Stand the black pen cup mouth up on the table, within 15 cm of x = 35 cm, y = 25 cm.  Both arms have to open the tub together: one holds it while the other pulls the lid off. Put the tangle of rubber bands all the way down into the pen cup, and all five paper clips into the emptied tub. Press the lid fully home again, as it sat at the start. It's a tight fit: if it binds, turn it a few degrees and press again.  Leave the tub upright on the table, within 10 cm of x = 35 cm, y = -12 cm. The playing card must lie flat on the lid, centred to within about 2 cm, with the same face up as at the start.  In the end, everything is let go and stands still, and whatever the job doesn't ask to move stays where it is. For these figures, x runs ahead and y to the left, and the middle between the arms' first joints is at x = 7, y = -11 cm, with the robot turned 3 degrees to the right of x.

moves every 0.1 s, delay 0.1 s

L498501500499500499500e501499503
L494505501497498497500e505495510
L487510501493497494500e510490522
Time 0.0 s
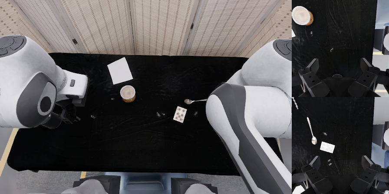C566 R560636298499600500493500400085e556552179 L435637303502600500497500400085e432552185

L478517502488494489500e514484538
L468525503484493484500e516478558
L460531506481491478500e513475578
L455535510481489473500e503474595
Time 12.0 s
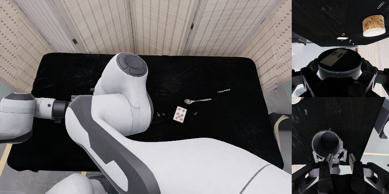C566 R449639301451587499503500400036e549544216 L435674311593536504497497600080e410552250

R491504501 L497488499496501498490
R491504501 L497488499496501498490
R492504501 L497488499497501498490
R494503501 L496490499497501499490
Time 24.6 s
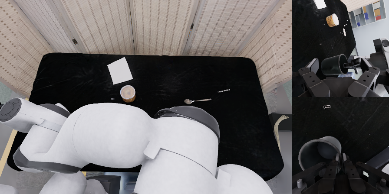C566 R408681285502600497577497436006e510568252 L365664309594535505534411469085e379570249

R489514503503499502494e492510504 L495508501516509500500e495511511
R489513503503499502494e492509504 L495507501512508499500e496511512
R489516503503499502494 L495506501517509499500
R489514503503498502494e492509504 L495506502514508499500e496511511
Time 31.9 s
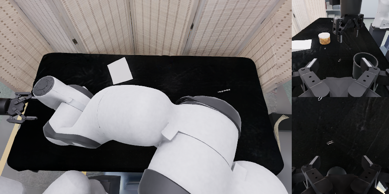C566 R427683310502600501559500420085e518566257 L377669315594535507508500400085e386567256

R521496520499514503500 L540502516500493500500
R524497523499515503500 L543503518500492500500
R519496517499513503500 L535502515500494500500
R520496519498513503500 L537502515500494500500
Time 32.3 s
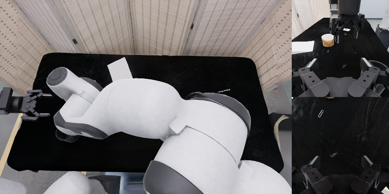C566 R434684318503600501551500414085e520566259 L389670319593535512513500401085e391563255

R521496521498514503500 L538502516500493500500
R523496525499515503500 L542503519500492500500
R518496519499513503500 L534502515500494500500
R517498519499512503500 L536504515500494500500
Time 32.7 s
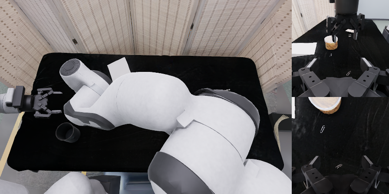C566 R442685327503600501541500409085e523566261 L400672323592535517518500402085e396560255

R517500518499512503500 L536505517500494500500
R519502521499512503500 L539507519500493500500
R519506522499510503500 L542512519500494500500
R518511523499509504500 L543515519500495500500
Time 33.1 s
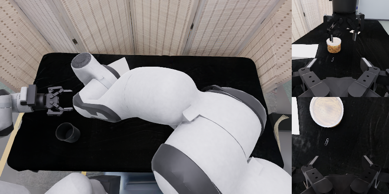C566 R450686334503600501533500406085e525566262 L411674327591535522523500403085e400559256

R514513520498507504500 L540516518501496500500
R511518519498505504500 L537520518501496500500
R509522519498503504500 L535524518502497500500
R506523519498501504500 L530525516503498500500
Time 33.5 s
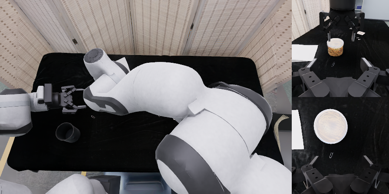C566 R458689340503600501528500404085e527567265 L424679332590536524527498404085e403559258

R503520517498501504500 L530530517503499499500
R500517515498500503500 L530535518503499499500
R497512514499500503500 L527536518503499498500
R493507511499500504500 L527536518503500498500
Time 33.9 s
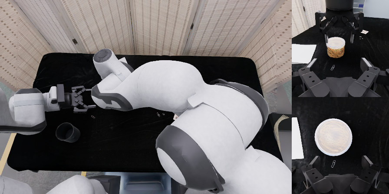C566 R462694343503600500528499404085e527569268 L433686334590536525528498404085e404561262

R490504509499500504500 L524533518503500498500
R489503507499500504500 L520529519503500499500
R488502506499500503500 L516525520503500499500
R488502505499501503500 L512522520503499499500
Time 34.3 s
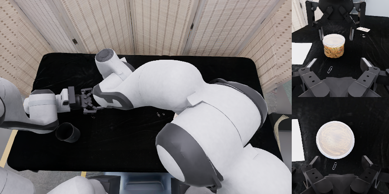C566 R463695344503600501528500404085e527570268 L440694335590536524527497404085e403565267

R488503505499501503500 L510519519504499499500
R489503504499500503500 L508517518504499499500
R491503503 L507516516504499499500
R494502501 L506515516503499499500
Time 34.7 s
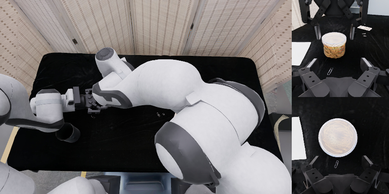C566 R460695346500600500528500404085e527571269 L443697337590536525527498404085e403567270

R497501500 L506515516503500499500
R500499499 L506516516503500499500
R501498499 L505514516503500499500
R502498499 L503513515503499499500
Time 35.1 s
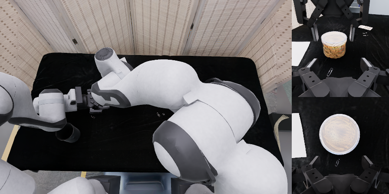C566 R459696346500600500528500404085e526572270 L445698338590536524527497404085e403568272

R503498500 L502511514503499499500
R503498500 L501510513504499499500
R502498499 L500509512504499499500
R502498499 L500508512503499499500
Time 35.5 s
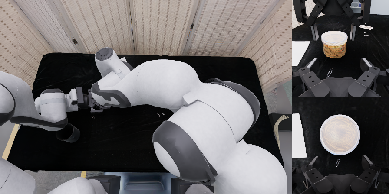C566 R459696346500600500528500404085e526572270 L445699339590535525527498404085e403570273

R501498498 L500508510
R501498498 L500507507
R501498498 L500505504
R501498499 L499502501
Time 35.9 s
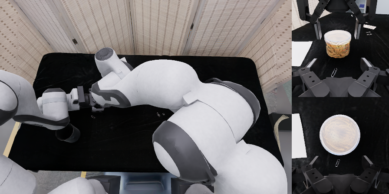C566 R459696346500600500528500404085e526572270 L446701341590534526528500404085e402572275

R502498499 L498499499
R502498499 L498496498
R502499498 L499495498
R502499498 L500495498
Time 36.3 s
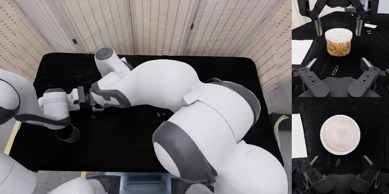C566 R459695346500600500528500404085e526571270 L445702342590534526528500404085e402573275

R502500498 L501495498
R501500498 L501495499
L500495499
L500496498
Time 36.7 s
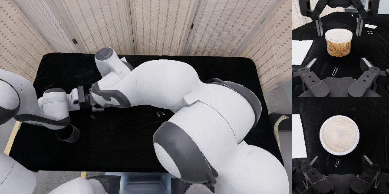C566 R460695346500600500528500404085e526571269 L445702342590534526528500404085e402573275

L500497498
L500499497
L501500496
L501500497
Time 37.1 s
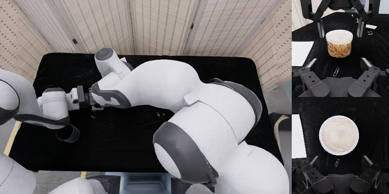C566 R460695346500600500528500404085e526571269 L445701342590534526528500404085e402572275

L501500498
hold
hold
hold
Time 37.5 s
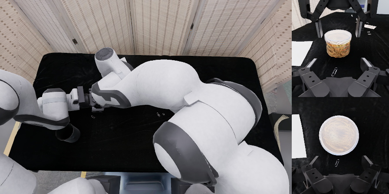C566 R460695346500600500528500404085e526571269 L446701341590534526528500404085e402572275

hold
R500504501 L504504502
R500508502 L509507504
R500515503 L518513508
R500520504 L523517510
R500523505 L524521511
R499522506 L523521511
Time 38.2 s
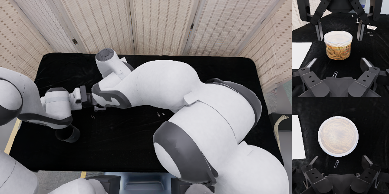C566 R460697345500600500528500404085e526572270 L450702342590535526528499404085e404572276

R499519506 L520520511
R499515506 L515518512
R499511507 L512516513
R498510507 L510515513
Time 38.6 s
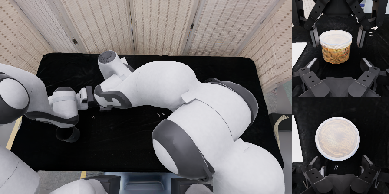C566 R461700345500600499528499404085e526573271 L456704343590535525528498404085e406574278

R498510506 L508514512
R498510506 L508513512
R497509506 L509513512
R497510506 L510513512
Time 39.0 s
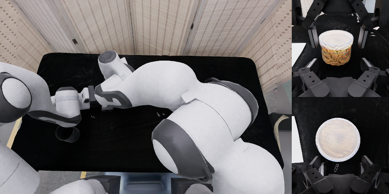C566 R461700346500600500528500404085e526573271 L458705344590535525528498404085e406575279

R497509505 L508512511
R497509505 L506512510
R498506505 L504511510
R498503505 L502511510
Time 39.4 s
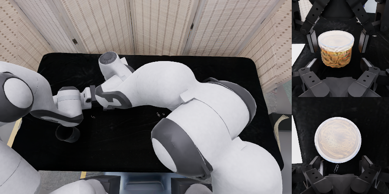C566 R461702346500600499528499404085e525574272 L459706344590535525528498404085e407575280

R499500505 L502511509
R500499503 L502510508
R501498501 L502508506
R502499500 L500504504
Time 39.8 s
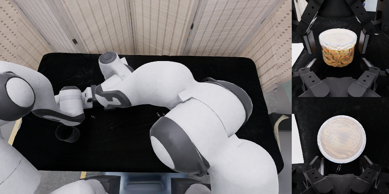C566 R460703347499600500528500404085e525575272 L460708346590535525527499404085e406577281

R502499499 L498500502
R502499499 L497497500
R502499498 L497496499
R502499498 L499496498
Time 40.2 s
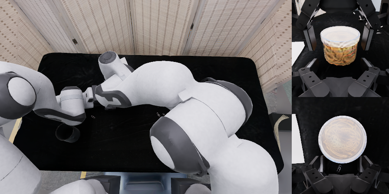C566 R460703347500600500529500404085e525575272 L460709347590534526528500404085e405579282

R501499498 L500496497
R501499498 L501496497
R501499498 L501497497
R501499498 L500497497
R501499498 L500497497
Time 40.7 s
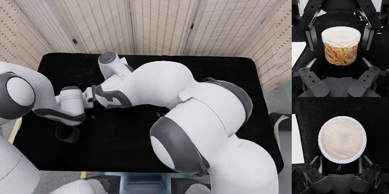C566 R461703347500600500529500404085e525575272 L460709347590534527528500404085e405579282

L500497496
L500498496
L500498496
L500499497
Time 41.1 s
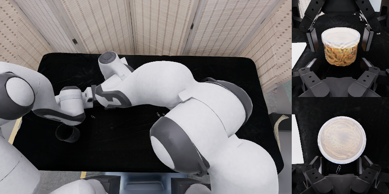C566 R461703347500600500529500404085e525575272 L460708347590534526528500404085e405578282

hold
hold
hold
hold
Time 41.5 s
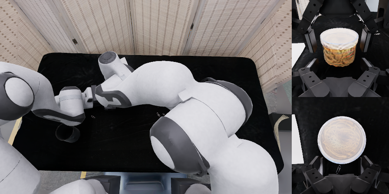C566 R461703347500600500528500404085e525575272 L460708346590534526528500404085e405578281

R501499499
R502499499
R504499499
R506498499
R510498501
R513498502
R516498504
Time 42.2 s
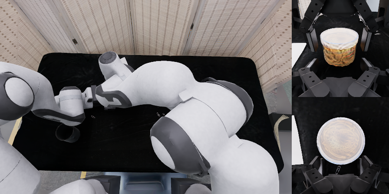C566 R462703347500600500528500404085e526575272 L460708346590534526528500404085e405578281

R517498504
R515498504
R512498503
R507499502
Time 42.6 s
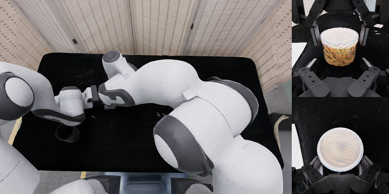C566 R466702348501600499526499403085e527574272 L459708346590534526528500404085e405578281

R504499501
R503500501
R502500501
R502500501500497501460
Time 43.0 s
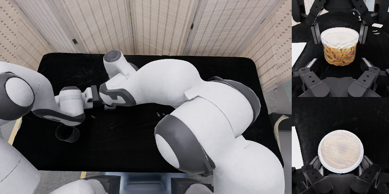C566 R466702348501600499526499403085e527573272 L460708346590534526528500404085e405578281

R502499501500498501460
R501499502501499501460 L503500502
R501501501500500501460 L506500503
R499501501500500501460 L513500505
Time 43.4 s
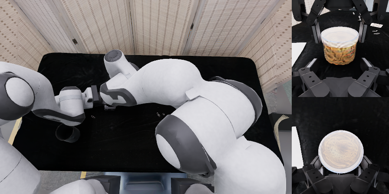C566 R467702348501600500528499404082e528573272 L460708346590534526528500404085e406578282

R499500501500500501460 L518501507
L522501510
L523501512
L518502512
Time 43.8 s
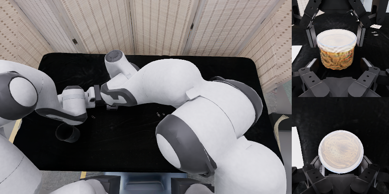C566 R467702349501600500528500404082e528573272 L465708346591534523525499403085e408578282

L516503512501497501500
L513504511501496501500
L512504510501497500500
R498500499 L513504510500497500500
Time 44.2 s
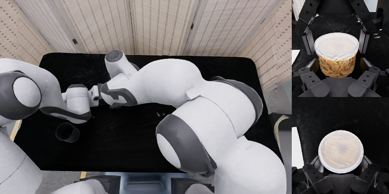C566 R467702349501600500528500404082e528573272 L468707348591535524525500403085e409578283

R498500499 L511504509
R498500499 L513505509500497500500
L514505508500497500500
L512505508500497500500
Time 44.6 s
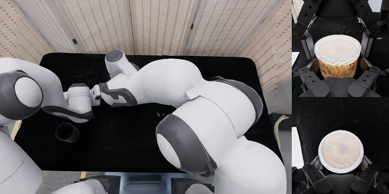C566 R467702349500600500528500404082e528573272 L470707349591535524525500403085e410578283

L510505507500497500500
L507505506500497500500
L506505505500497499500
L506505505500497499500
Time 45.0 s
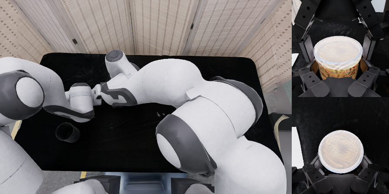C566 R467702348500600500528500404082e528573272 L471707349591535524525500403085e411578284

L506505505500497499500
L505505505
L502504504
L499502503
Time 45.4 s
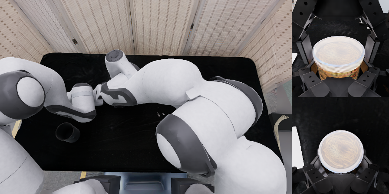C566 R467702348500600500528500404082e528573272 L473708350590535525527499404085e411579284

L497500502
L496499501
L496498501
L498498500
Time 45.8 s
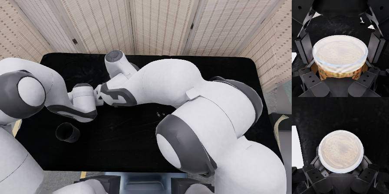C566 R467702348500600500528500404082e528573272 L473709350590534526528499404085e410580285

L499498500
L499498499
hold
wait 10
L500499499500500501460
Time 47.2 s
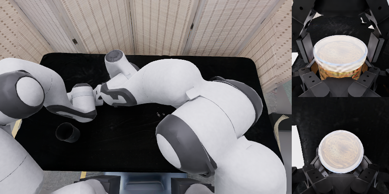C566 R467702348500600500528500404082e528573272 L473709350590534526528500404085e410580285

L500499499500500501460
L500499500500500501460
L500499500500500501460
L500499500500500501460
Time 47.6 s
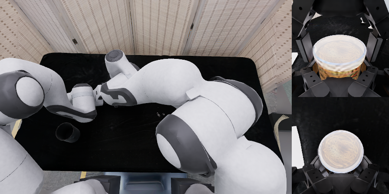C566 R467702349500600500528500404082e528573272 L473709350590534526528500404080e410580285

L500499500500500501460
hold
hold
hold
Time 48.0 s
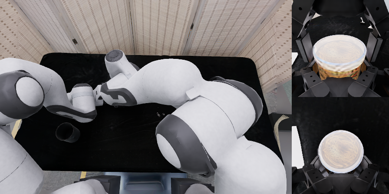C566 R467702348500600500528500404082e528573272 L473709350590535526528500404080e410579284

hold
R501500500
R501499500500502500490
R501497501500504500490
R500495501500506500490
R500492501500507500490
R500490501500508500490
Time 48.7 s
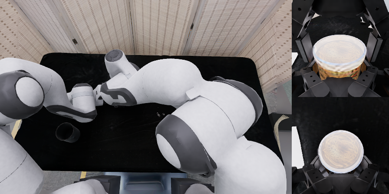C566 R467702349500600500526499403082e528573272 L473709350590535526528500404080e410579284

R500489501500505500490
R499488500500502500490
R499487499501498500490
R499486499501495501490 L499502500
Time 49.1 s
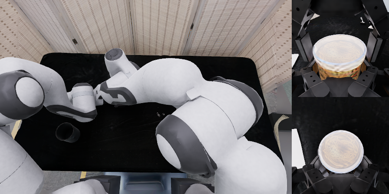C566 R467701349501600499524499403082e528573272 L473708350590535526528500404080e411579284

R499485498501492501490 L499502500
R499484498501490501490 L499503500
R499483497501490501490 L499503499
R499482497501492501490 L499503499
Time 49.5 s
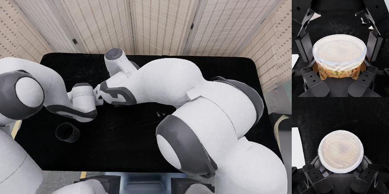C566 R467700349501600499529499404082e528573272 L473707351590535527529500404080e411578284

R499482497501495501490 L499504498
R499482498501499501490 L499504498
R499482498501501501490 L498504498
R498482499501502501490 L498504498
R498482499 L498504499
R498482499 L498504499
R498482499 L498504499
R498482499 L498504499
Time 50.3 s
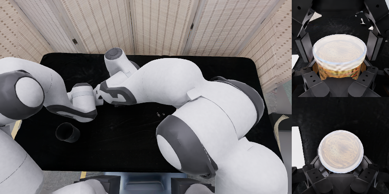C566 R467700349501600499529499404082e528572272 L473707351590534527528500404080e411578284

R498483499 L498505499
R497484499 L497507498
R497487498 L496509498
R497491497 L496512497
